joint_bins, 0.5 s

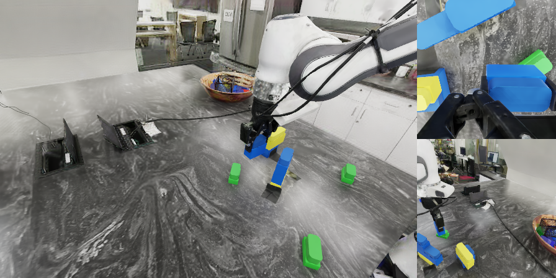R joints 3 -3 5 -126 -2 124 30, 521 71 126, 2 -2 -100, 38 92 -1, 63. Camera 385 574 497, 43 -69 -58, -83 -55 4

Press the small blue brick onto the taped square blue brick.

116 135 113 144 129 119 93 65
